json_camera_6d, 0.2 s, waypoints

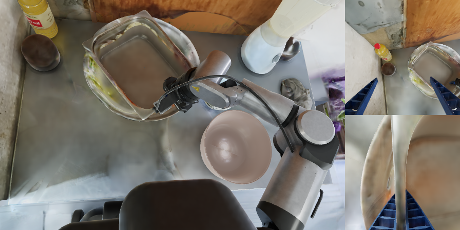R -15 -57 847, -41 18 90, -58 -81 -10, 10. L -267 -274 417, -10 -33 94, 97 16 16, 101. Camera 880, 20 -28 -94
{"right": {"position": [-0.015, -0.057, 0.847], "rotation": [-0.708, 0.559, -0.432, -0.578, -0.810, -0.101], "gripper": 0.010}, "left": {"position": [-0.267, -0.274, 0.417], "rotation": [0.203, -0.929, -0.309, 0.974, 0.158, 0.164], "gripper": 0.101}}

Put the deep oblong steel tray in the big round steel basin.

{"right": {"position": [-0.013, -0.059, 0.848], "rotation": [-0.715, 0.555, -0.425, -0.574, -0.813, -0.096], "gripper": 0.030}, "left": {"position": [-0.267, -0.274, 0.417], "rotation": [0.203, -0.929, -0.309, 0.974, 0.158, 0.164], "gripper": 0.101}}
